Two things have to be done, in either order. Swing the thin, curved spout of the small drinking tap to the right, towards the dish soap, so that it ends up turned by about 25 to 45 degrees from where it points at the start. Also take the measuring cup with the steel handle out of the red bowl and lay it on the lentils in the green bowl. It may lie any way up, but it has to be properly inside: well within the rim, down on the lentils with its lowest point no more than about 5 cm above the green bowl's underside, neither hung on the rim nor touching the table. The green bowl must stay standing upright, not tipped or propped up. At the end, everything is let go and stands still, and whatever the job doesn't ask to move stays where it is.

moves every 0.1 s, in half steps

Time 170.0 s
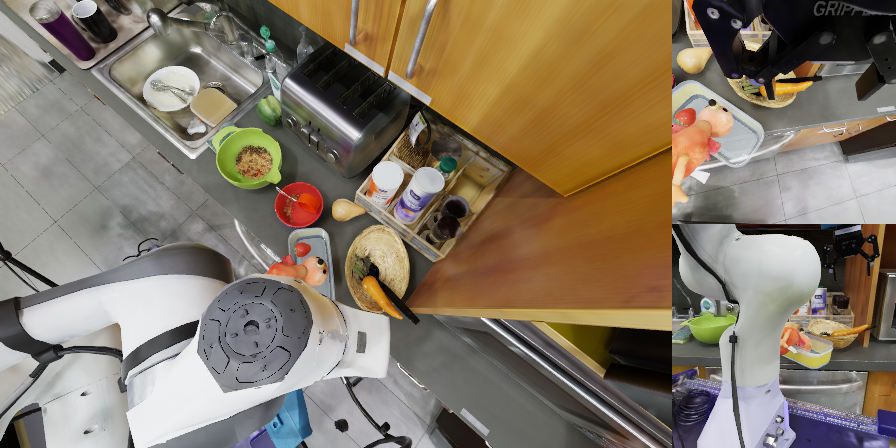C572 R501631239518598489440520578086e378543206

R489510526502510499495
R478518554504520499495
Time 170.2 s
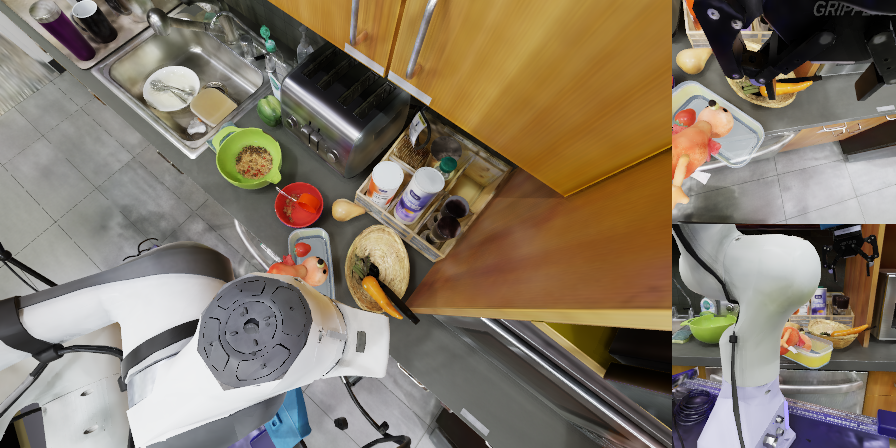C572 R500631240518598488442520579083e378543206

R469526576506528498500
R464530592507530500495
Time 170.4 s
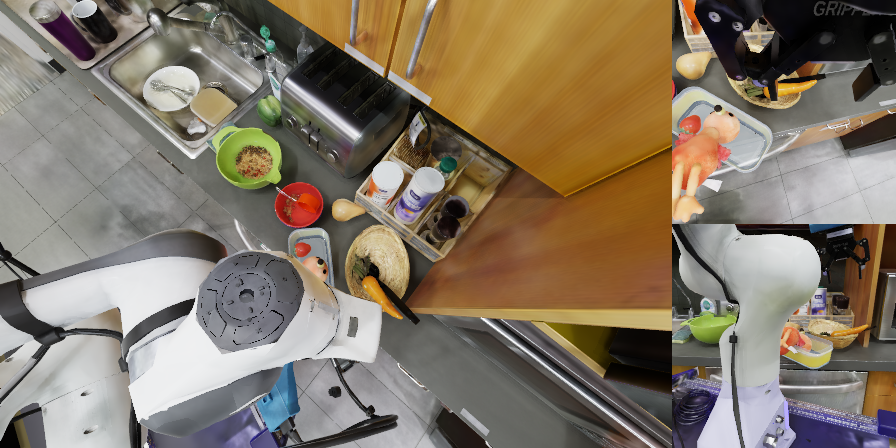C572 R498633245517598488448520583081e378543208

R465532596509532498495
R465532596509532498500
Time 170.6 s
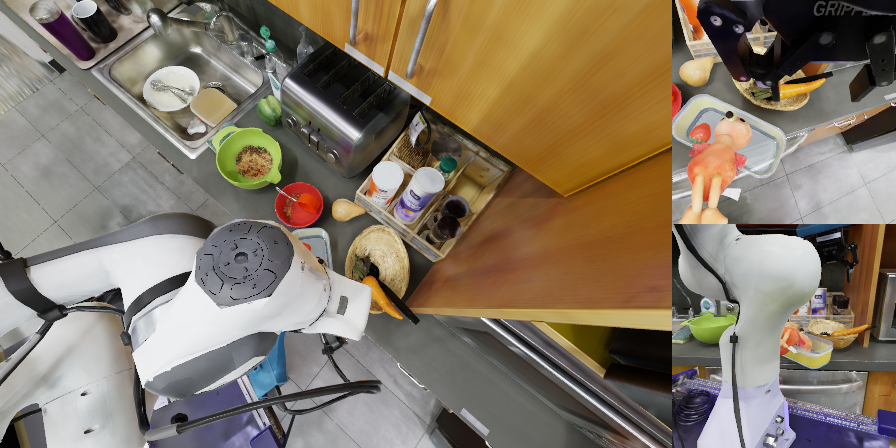C572 R495635252517598488454519587077e379542209

R465532594509534498494
R465532594509534498494
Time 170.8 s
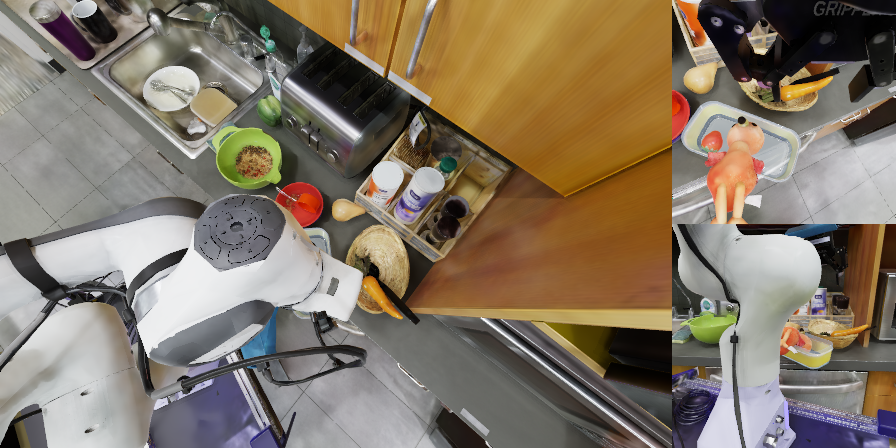C572 R493637257517598488460518590075e380542210

R465532594509534498500
R464534595509534498495
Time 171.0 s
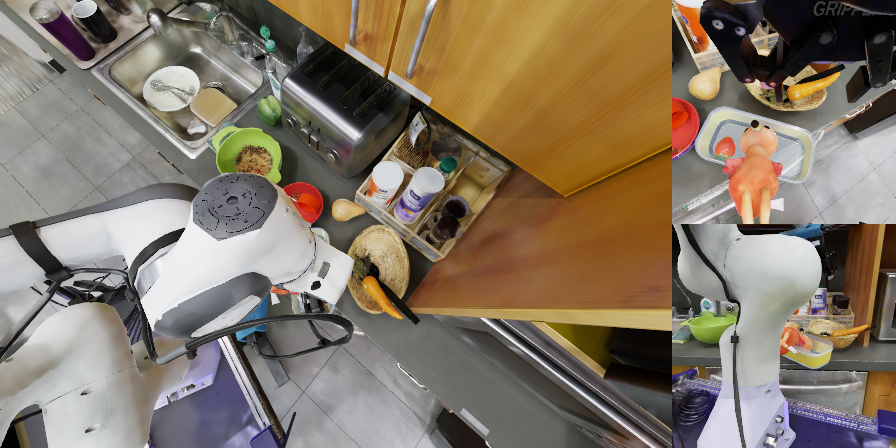C572 R490640265516598488469516594070e381541212

R464534595510534500495
R464532595510534500500
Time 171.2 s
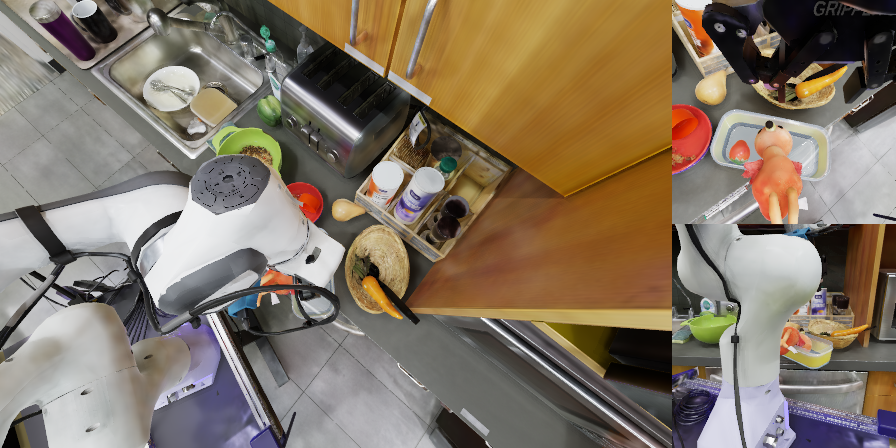C572 R487643271516598489477515596065e383540214

R464532595510536500495
R465530596510536500495
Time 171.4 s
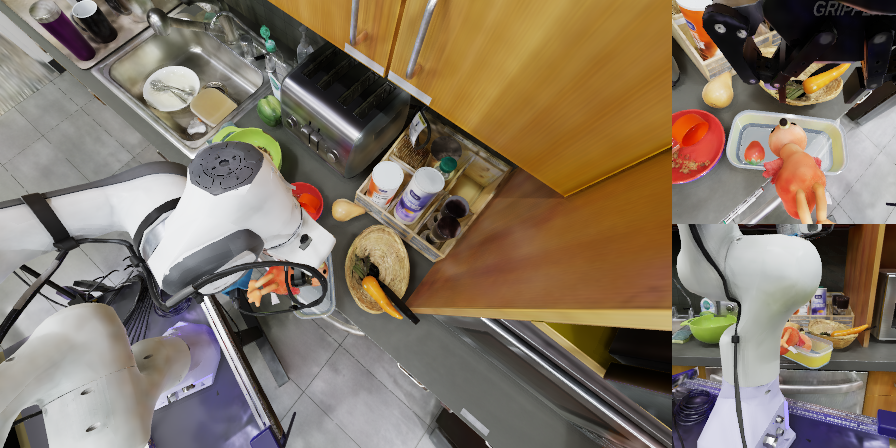C572 R484645277516598489486513598062e384539216

R466528595508536501500
R468528597508536501494
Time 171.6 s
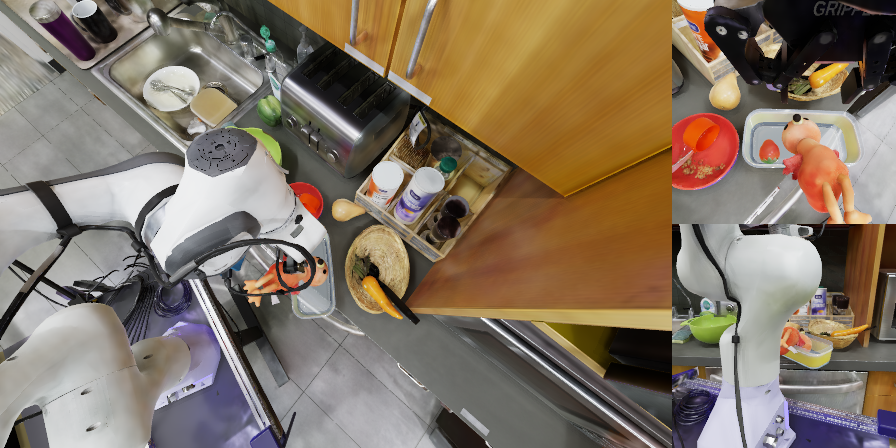C572 R481648283515598489495511599060e386539218

R467528600510538500494
R471526594508534501500
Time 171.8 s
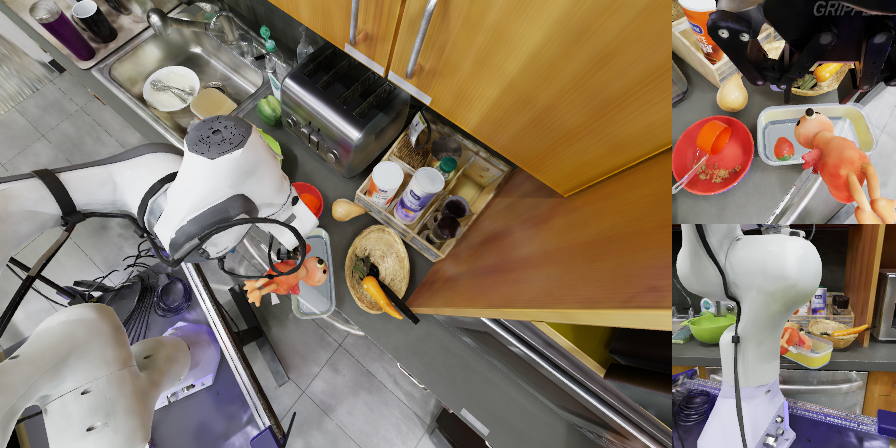C572 R479650289515598490504510599054e389538221

R470528593510536503495
R469530596511538502495
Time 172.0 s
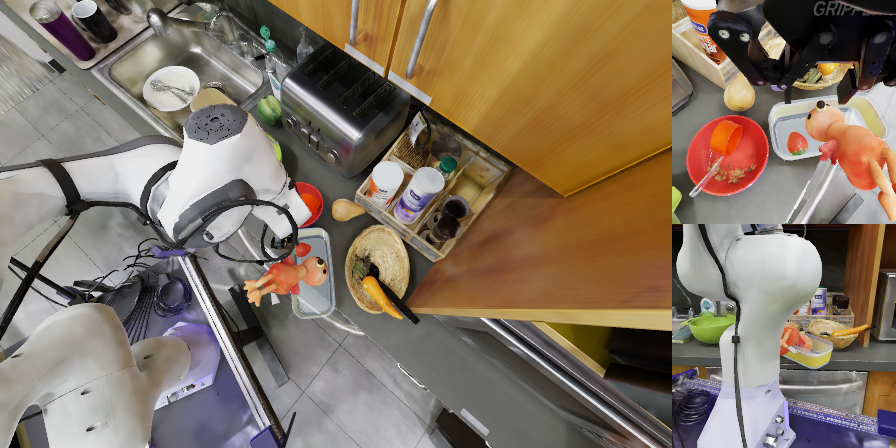C572 R477652295515598490512508599051e391537223

R474528585510534503500
R472530586507530502500
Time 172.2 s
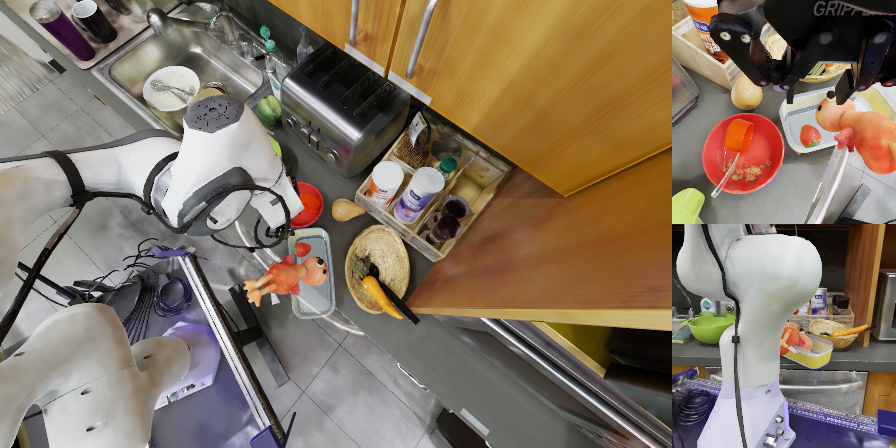C572 R474654301515599491520506598049e394537226

R472532589507526502500
R470534593507522502500
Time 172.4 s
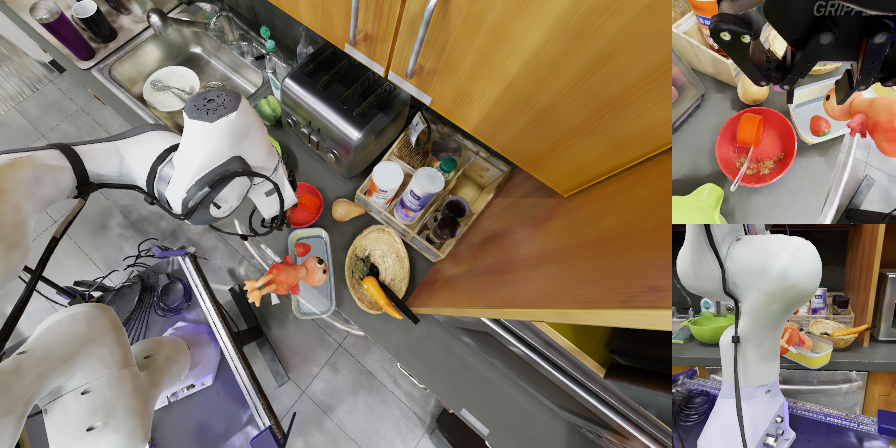C572 R471657307514599492526504597049e397537229

R471538594507520502500
R474540592504520502500
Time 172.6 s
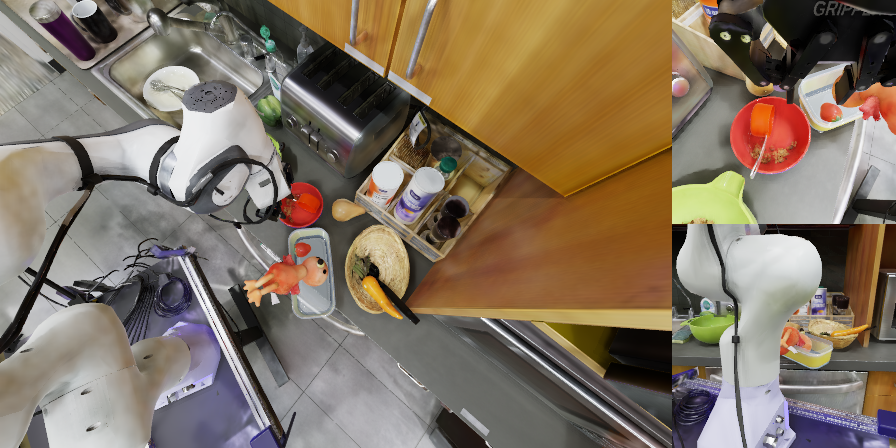C572 R468659313513599493530503595049e401536232

R480540587503520500500
R489530568503516500500
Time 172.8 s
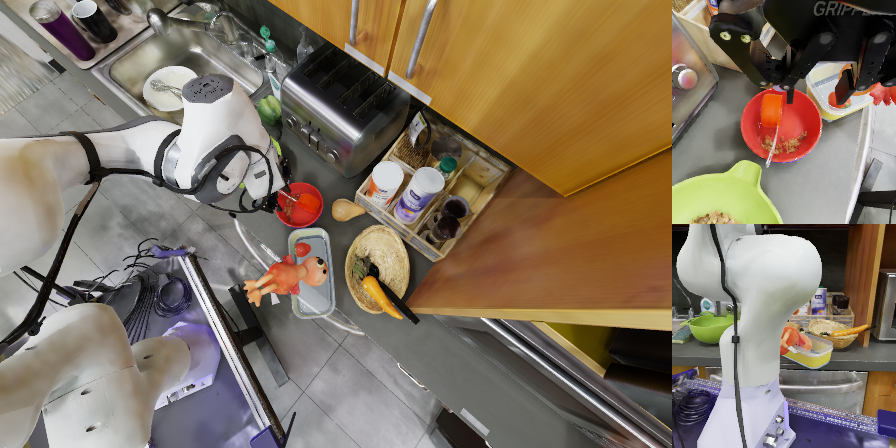C572 R466662318513599493534502594049e405537235

R493526560503514500495
R497522552503514500495
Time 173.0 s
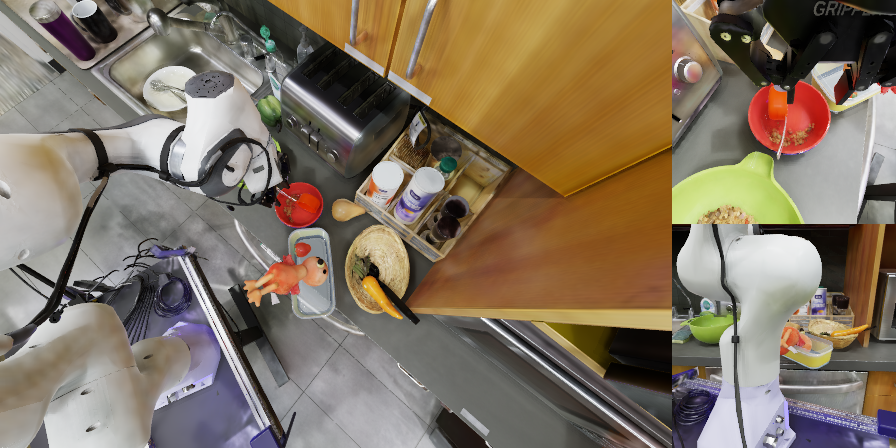C572 R465664322513599493537502593046e408537237

R496520548503512500500
R495518544503512500500
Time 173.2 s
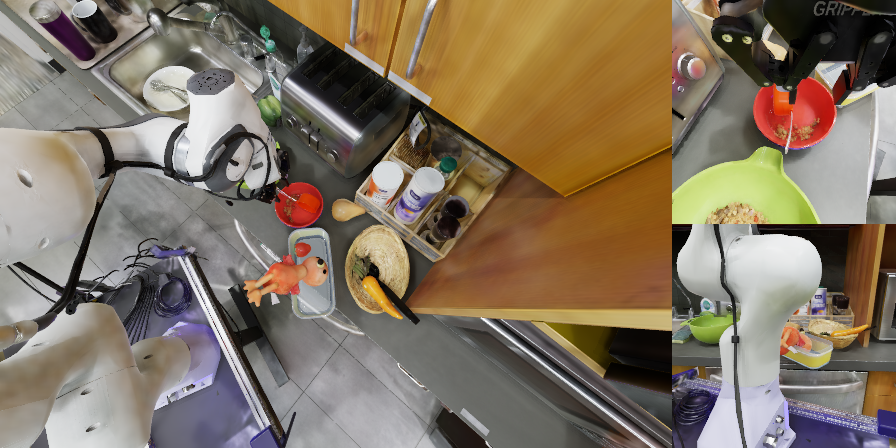C572 R464666325512599493540501592044e411537239

R499516538502510499500
R500512533502508499500
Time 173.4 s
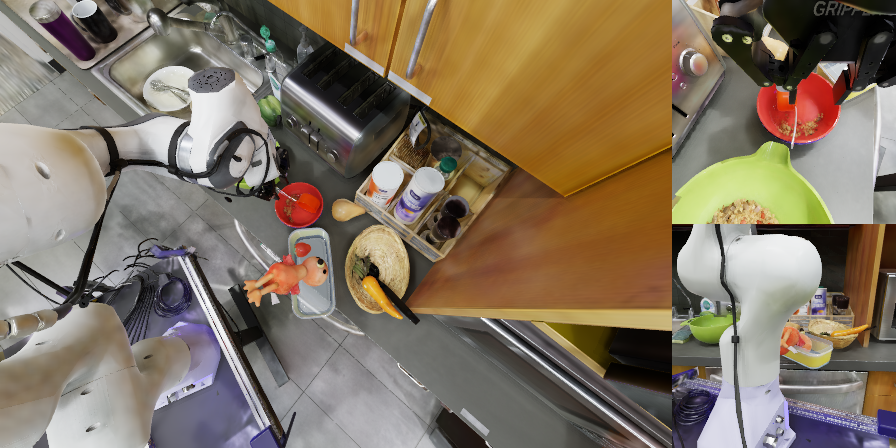C572 R463667327512599493542501591044e413538240

R500510530502506499500
R499508528502506499500
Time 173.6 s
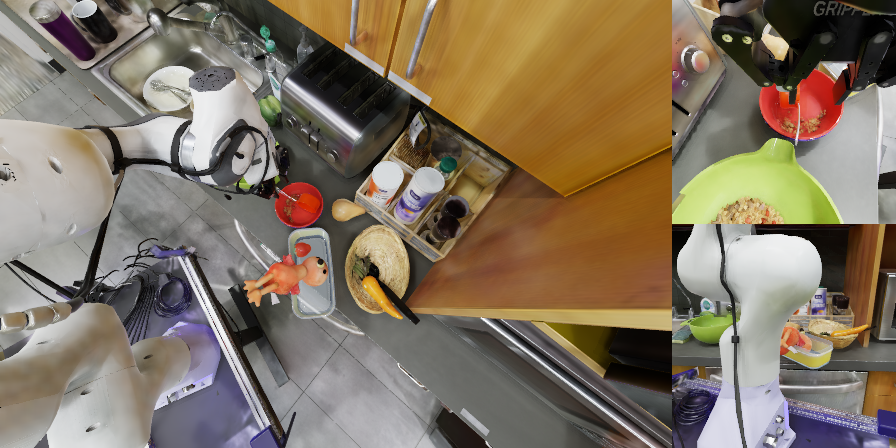C572 R463668328512599493543501590044e415538241

R500506527502506499500
R500506527502506499500
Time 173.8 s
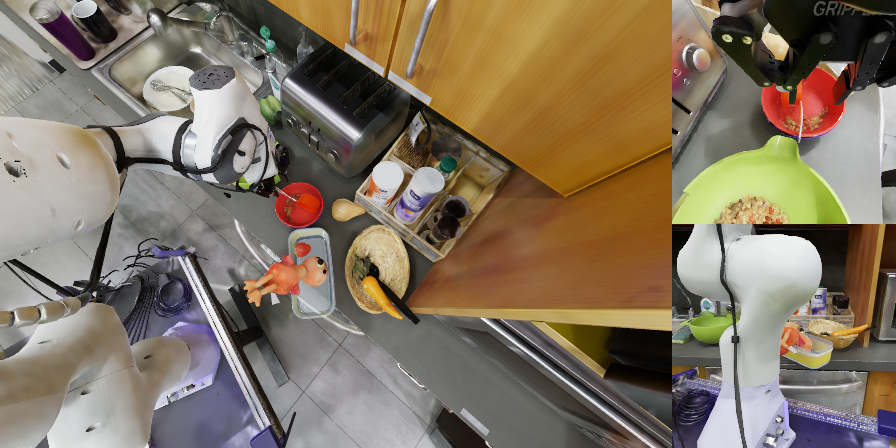C572 R462669329512599493544501590044e416538242

R500504523
R500502517
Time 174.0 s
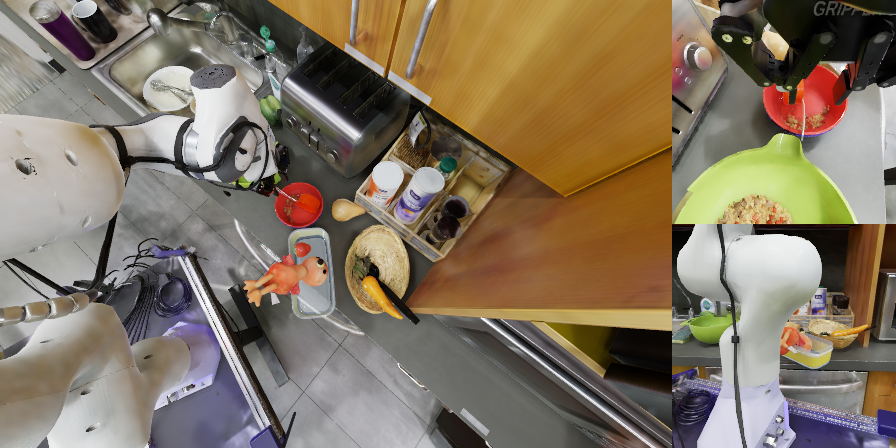C572 R462669330512599493545500589044e417539243

R501500514
R504498512
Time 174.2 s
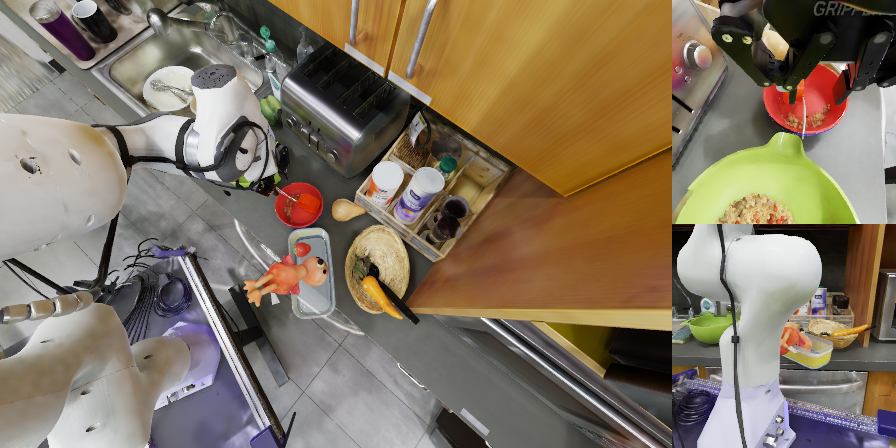C572 R462670330512599493545500589044e418539243

R504496512
R503496510
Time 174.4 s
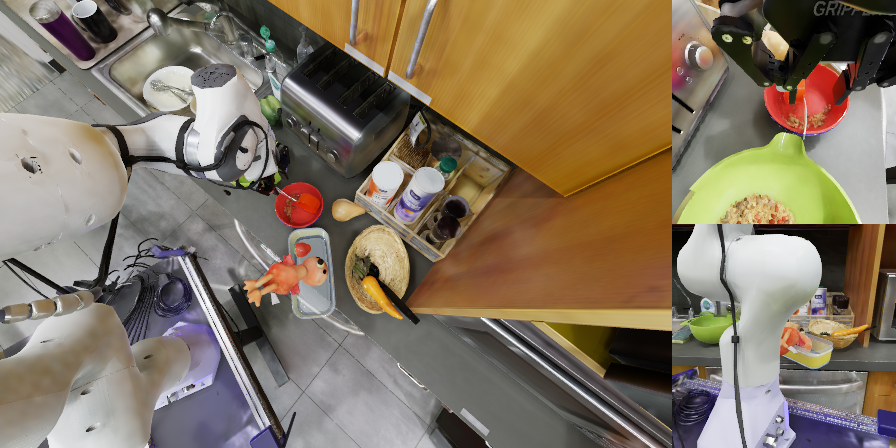C572 R462669331512599494545500589044e418539243

R502498509
R501500504
